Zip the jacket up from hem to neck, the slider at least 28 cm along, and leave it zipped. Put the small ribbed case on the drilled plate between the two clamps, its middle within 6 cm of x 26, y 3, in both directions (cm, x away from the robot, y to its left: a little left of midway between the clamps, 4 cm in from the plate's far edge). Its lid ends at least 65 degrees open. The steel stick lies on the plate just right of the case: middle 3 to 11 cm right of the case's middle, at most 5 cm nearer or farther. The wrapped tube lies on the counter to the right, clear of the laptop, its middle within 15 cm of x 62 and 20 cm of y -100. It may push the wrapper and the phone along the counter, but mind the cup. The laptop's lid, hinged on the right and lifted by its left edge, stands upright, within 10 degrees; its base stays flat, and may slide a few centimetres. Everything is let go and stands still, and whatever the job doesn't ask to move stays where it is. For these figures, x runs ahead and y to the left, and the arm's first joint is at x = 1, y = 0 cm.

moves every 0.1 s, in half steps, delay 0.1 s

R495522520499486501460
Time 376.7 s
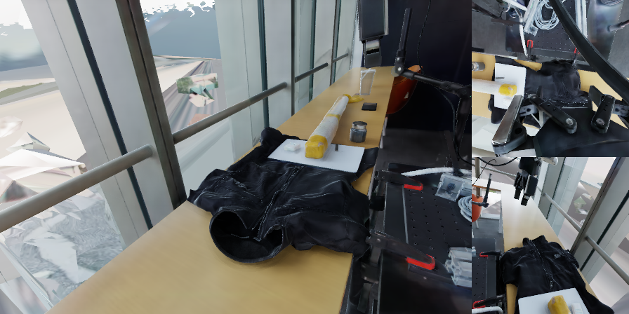C525 R555515358520598503460511409088e652423313

R491544541497474503460
R488550550497470503460
R488562564497464503465
R485564569497460503475
R488556564497462503485
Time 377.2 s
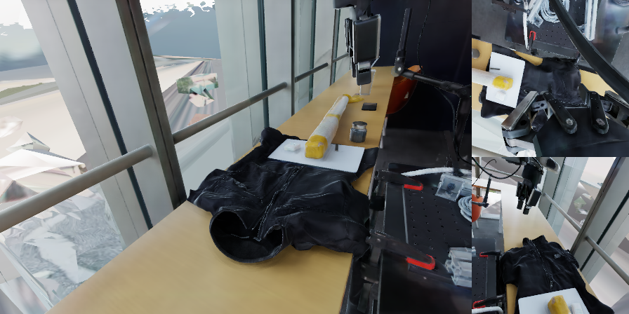C525 R553523364517598503476507403045e649423316

R488558567497460503495
R485562569497458503500
R488554564500462503500
R487558568500460503500
R487562571499458504500
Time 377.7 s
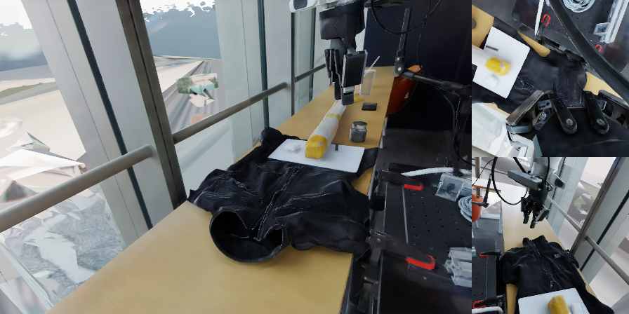C525 R551533373515599503497504400039e643423321

R487554565499462504500
R488558569499460504500
R485562572499458504500
R487554565500462503500
R485558569499460501500
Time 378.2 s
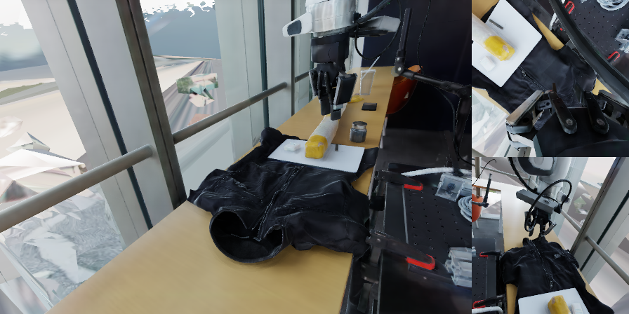C525 R549544383510599504520502402039e636424327

R483560572499458501500
R480552570500462503500
R477556572499460504500
R474560575496458504500
R475552568496462504500
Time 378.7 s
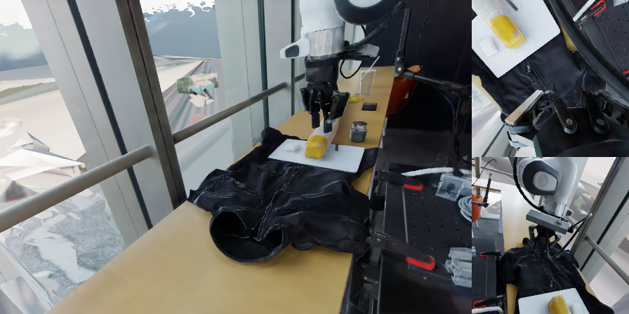C525 R547555393508600504543501410039e628427334

R473558571496462504500
R471562573494460506500
R471554564494464506500
R470558568494464506500
R468556567494464506500
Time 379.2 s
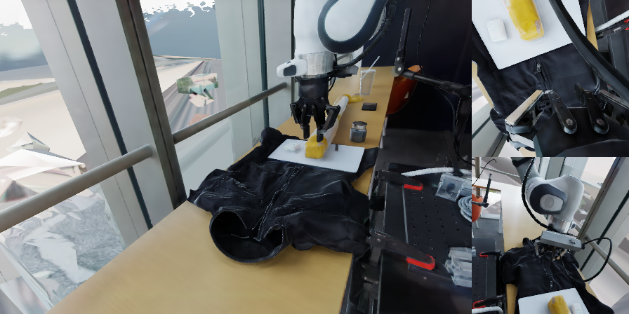C525 R545566404506600504563499423039e620432342

R470554563493464507500
R471538547496474507500
R472532540496478507500
R472526534496482507500
R475522531496482507500
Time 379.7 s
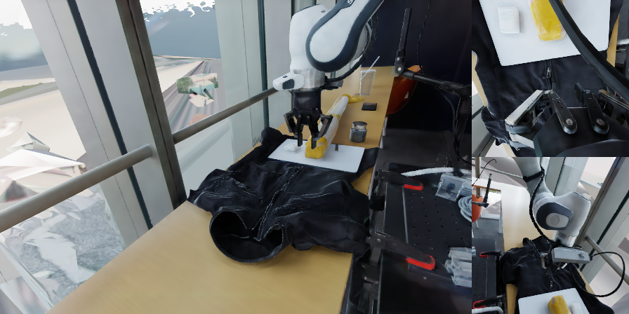C525 R543575412504600502577498436039e614438350

R478520531497484506500
R479518530497486506500
R479516527497488506500
R479514524497490506500
R481514523497490506500
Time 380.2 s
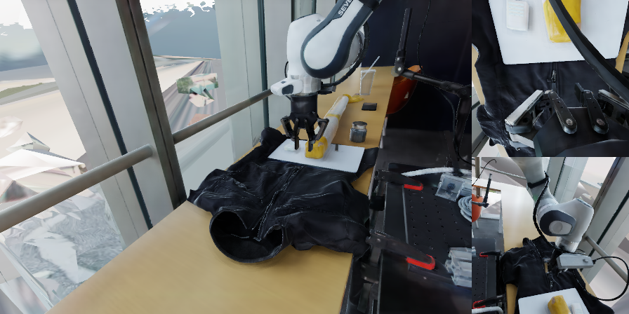C525 R542579416503600501582498442039e612441354

R481514523497490506500
R482510519497494506500
R483504514497496506500
R483500512497498506500
R483498509
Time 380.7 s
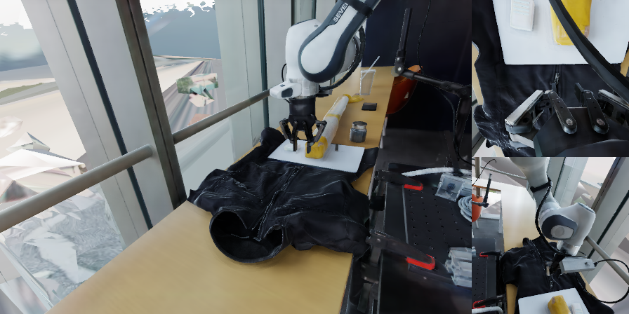C525 R542581418503600501584498446039e611443356

R486498509
R486498509
R489498509
R493500507
R496500501
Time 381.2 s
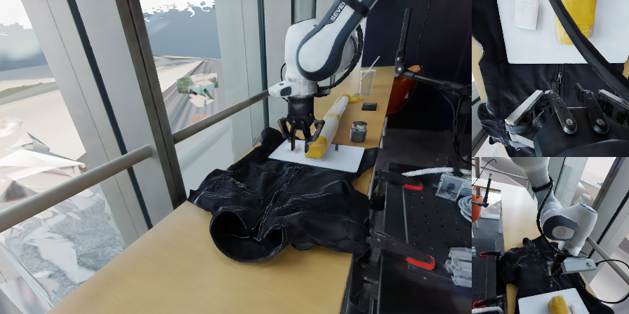C525 R540581418501600500584499446039e611443357

hold
hold
hold
hold
hold
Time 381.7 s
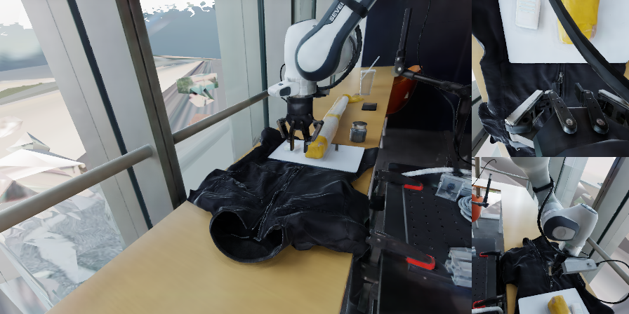C525 R540581419500600500584500446039e610444357

hold
R500524503
R499542504
R497556506
R496552507
R496546507
R496538510
R497530509
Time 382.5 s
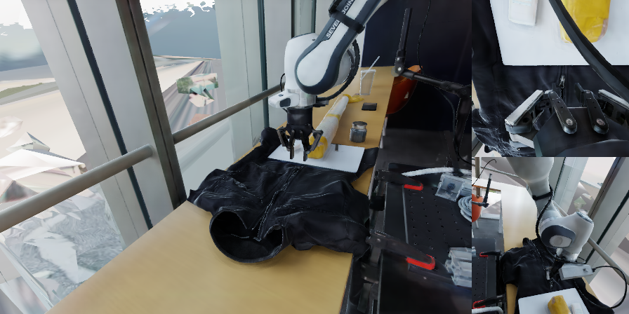C525 R539590419500600499584499446039e608448360

R497524509
R499522507
R499520507
R500522506
R500522506
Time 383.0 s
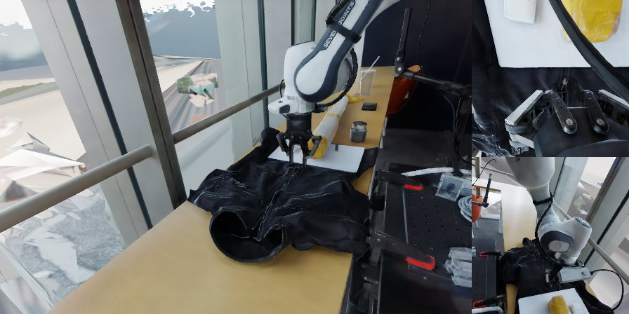C525 R539593419500600499584500446039e606450362

R500518506
R500512506
R500506506
R502502507
R502500507
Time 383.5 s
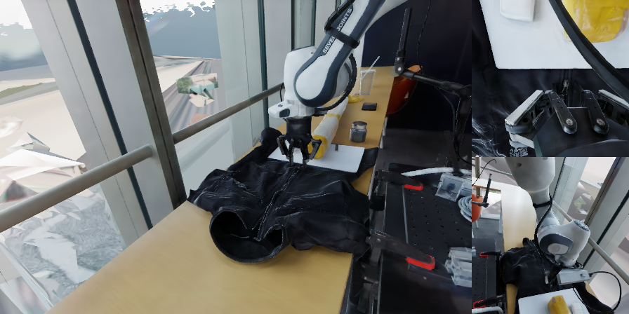C525 R539596419500600499584500446039e605451363

R502500507
R501502504
R503502503
R503502503
R503500503
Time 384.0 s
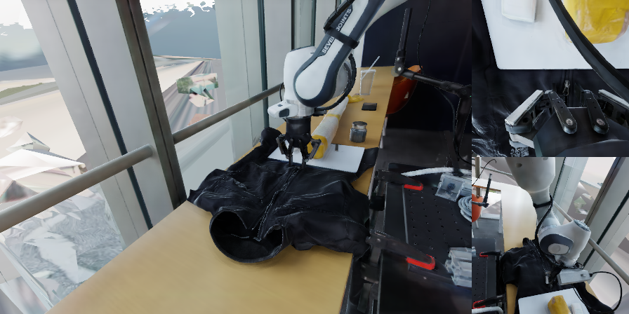C525 R539596419500600499584500446039e605452363

hold
hold
hold
R500500500501500499460
R500500500500500500460
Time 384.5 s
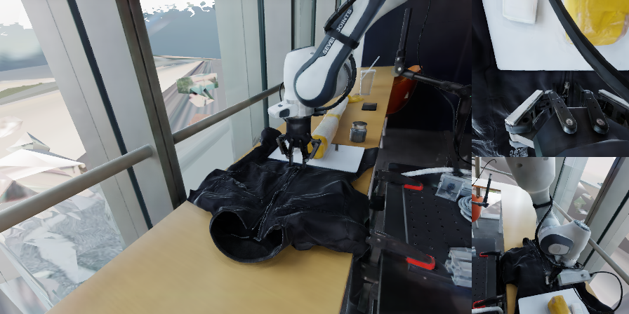C525 R539596420500600500585500447038e605452363

R500500497500502500463
R500500497500502500474
R499500499500502500481
R499500499500500500481
R499500499500500500481
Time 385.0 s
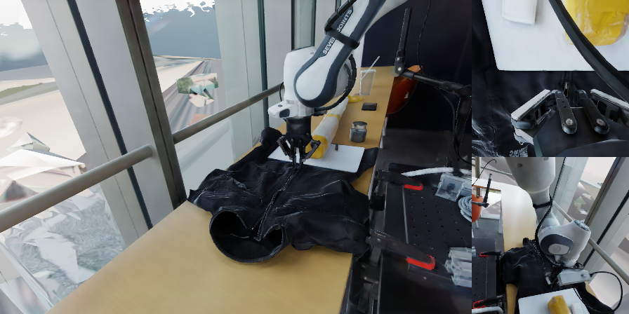C525 R539596420500600500584499446019e604452362

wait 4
R490500482
R478500465
R464500442
R454498424
R447496414
R445494410
R458494428
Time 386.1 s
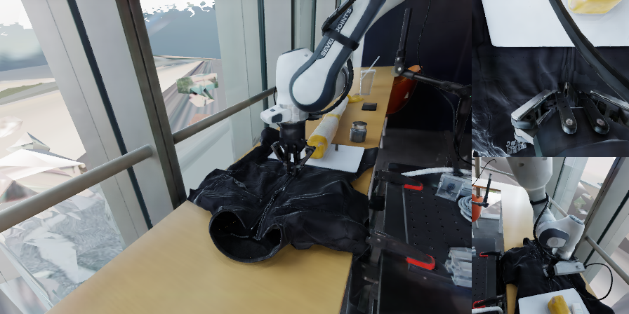C525 R532596409501600500584499446018e602452359

R461494428
R459494427
R467494437
R462492430
R461492426
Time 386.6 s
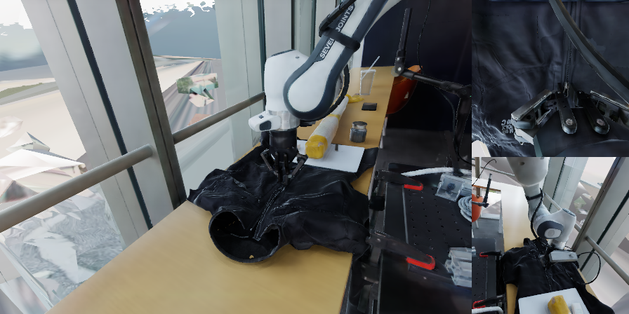C525 R523596397501600500584499446018e598451354

R468492435
R464490428
R462490424
R469490434
R464490428
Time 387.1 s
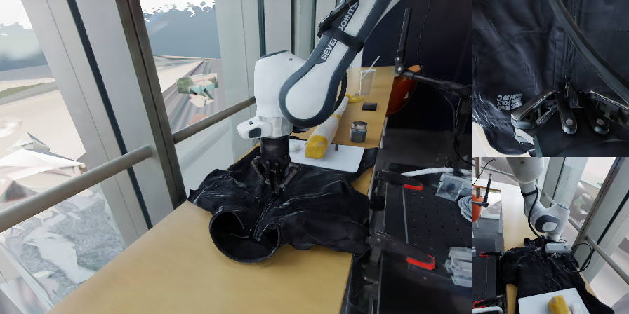C525 R515595384500600501584500446018e595451350

R462490424
R468490435
R462490430
R461490428
R470492442
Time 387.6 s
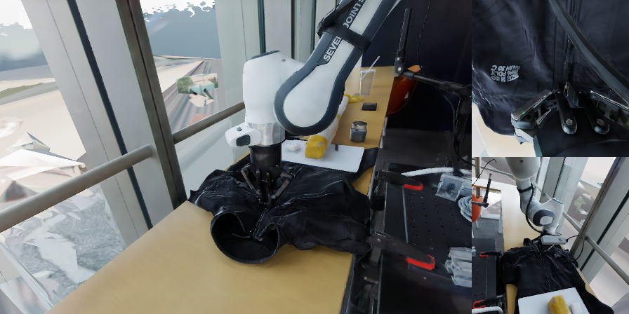C525 R508594372499600501585501447018e593452345

R471490444
R474490449
R475490454
R484490465
R487490470
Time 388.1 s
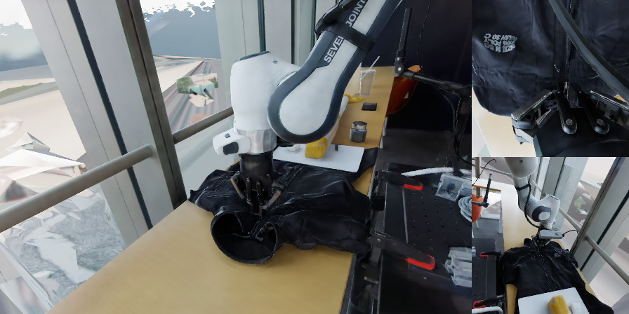C525 R502594362499600501584502446018e591452341

R491490475
R490490476
R491490477
R491490477
R493490479
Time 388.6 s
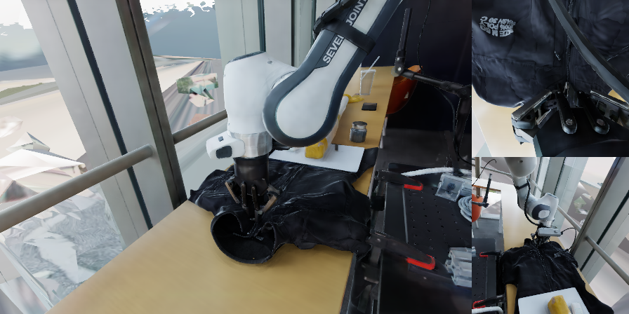C525 R499594358499600500584501446018e590453340

R493490479
R494490483
R497490486
R500492492
R503492494
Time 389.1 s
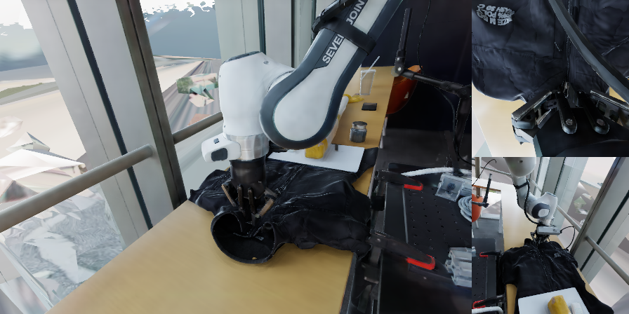C525 R497593355499600500584501446018e589454339

R503492497
R503492497
R503492497
R503492497
R501494499
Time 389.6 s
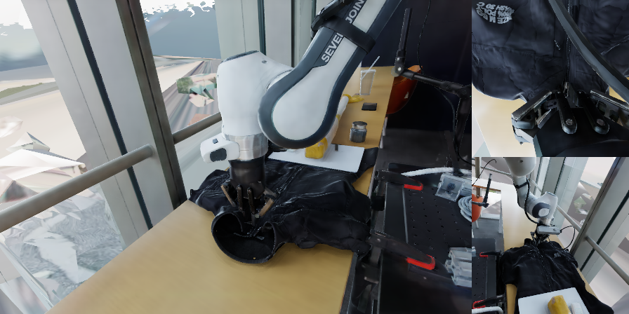C525 R497593355500600500584500446018e589454339

R503496500
R504496501
R504498501
R504498501
R504498501
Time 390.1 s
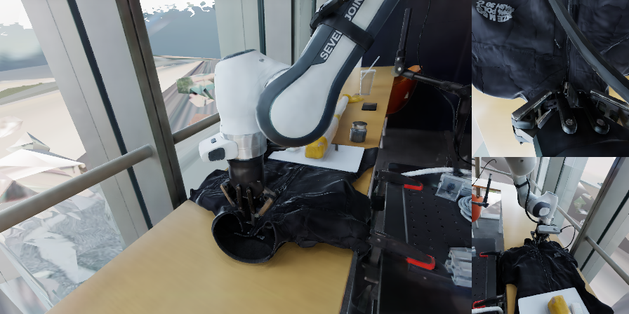C525 R497593355501600500585500447018e589454339

R504498501
R504498501
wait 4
R503496500500500500540
R503496500500500500540
R506460506500500500540
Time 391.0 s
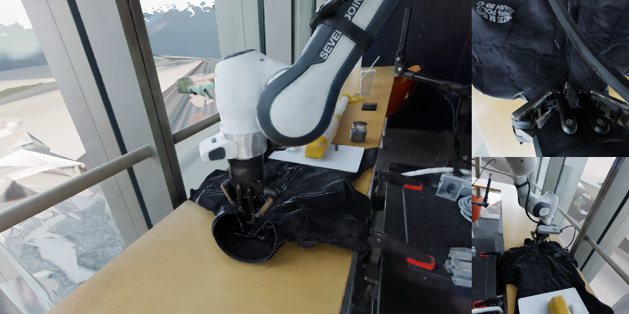C525 R497592355501600500584500446028e590452339

R510428510500500500540
R527410529506500497540
R544404549511498494540
R559432566517496488532
R566464576521496487522
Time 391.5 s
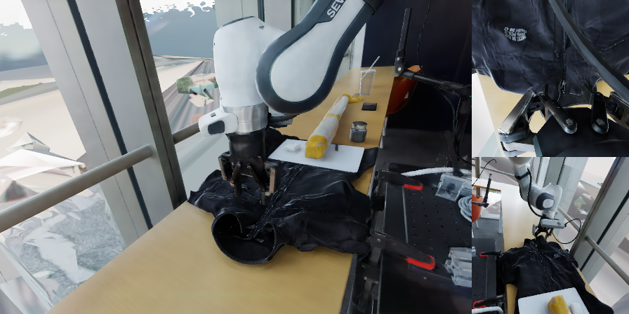C525 R500579360502600503584500446070e595447338

R566490576522496486513
R563504573522496486500
R560506573522496486500
R556502571524496487500
R555498570524494487500
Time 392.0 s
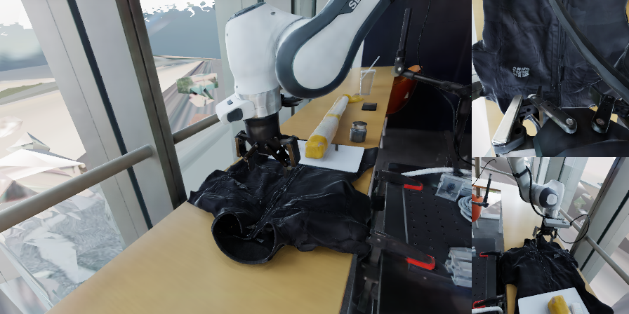C525 R512575376511598517585500447088e600442338

R555496570524494487500
R553494569524494487500
R555494570524496487500
R555494570524496487500
R553496569522496488500
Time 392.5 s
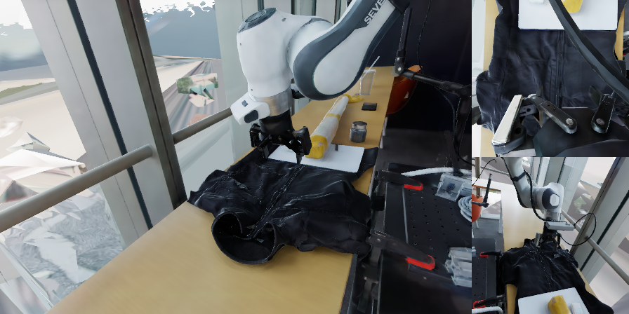C525 R524574392519593532586500449088e601441338

R553496569521494487500
R553496569522494486500
R550496569522494486500
R550496569524496487500
R549496567524496487500
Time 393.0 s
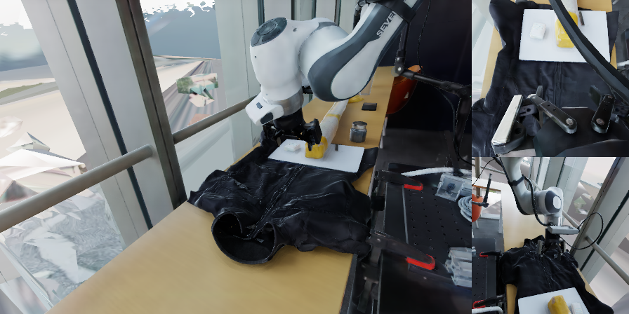C525 R535573407526585546587500451088e603441339

R545498563522494488500
R530500543515496490500
R523502536514496491500
R517504531513496493500
R516506529513496493500
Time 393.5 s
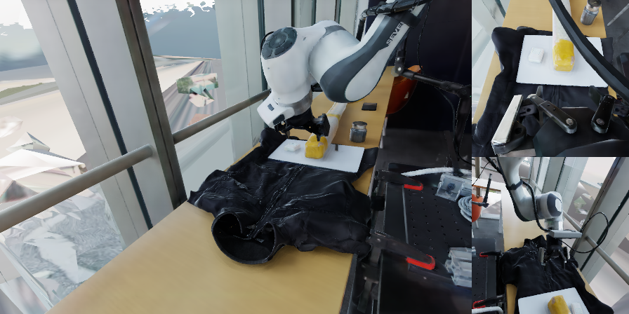C525 R544571418530577556588500452088e603440340

R513508527510496493500
R509510523508496494500
R503512517507496496500
R500512514506496494500
R500514511506496494500
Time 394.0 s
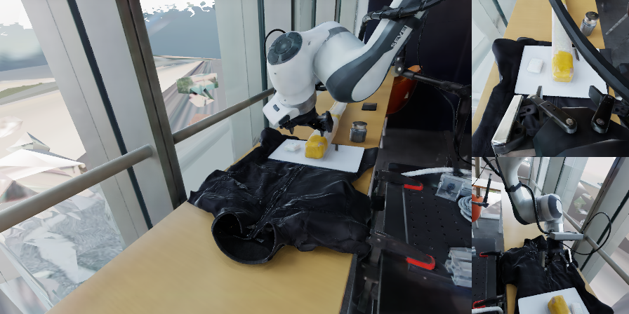C525 R548569424532573560588500453088e603441340

R500512514506496494500
R500512514507496496500
R497514509504496496500
R493514504
R490514499
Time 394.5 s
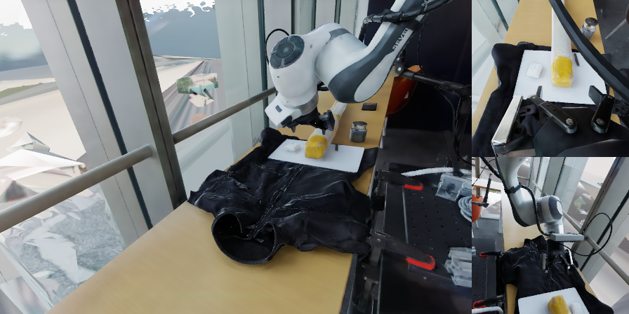C525 R550569426533571562588500453088e603441340

R489514497
R489514497
R489514497
R489514500
R490510502
R490506504
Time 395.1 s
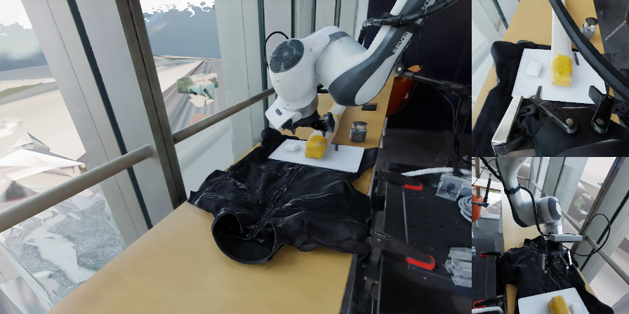C525 R550571425533570563589499454088e602442340

R490502507
R493500507
R496498504
hold
hold
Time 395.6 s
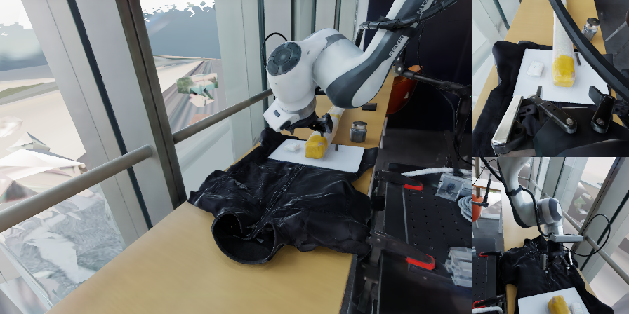C525 R549571426533570563589499454088e600443340

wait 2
R514524511
R531546525
R539558532
R544568538
R543566536
